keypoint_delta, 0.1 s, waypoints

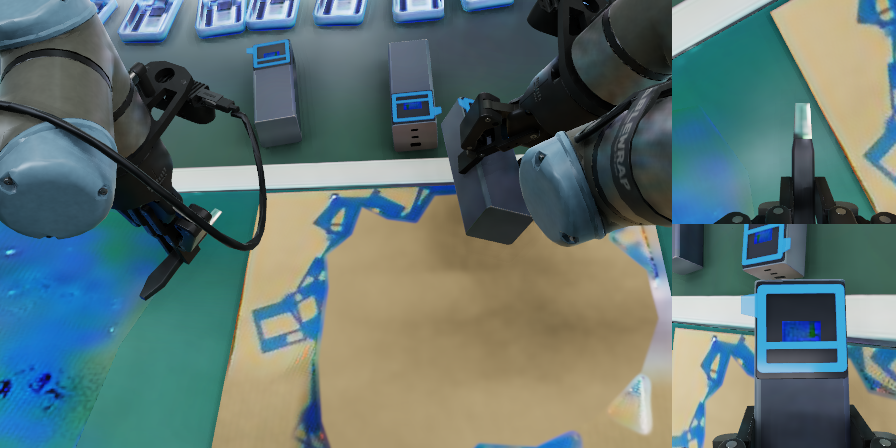R 78 586 538, -51 84 21, 86 51 5, 56. L -246 586 472, 5 100 7, 84 0 -54, 17. Camera 673, -11 77 63, 99 14 0

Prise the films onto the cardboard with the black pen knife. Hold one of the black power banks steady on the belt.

R485517419491480459409452465 L606490485485500492531500488
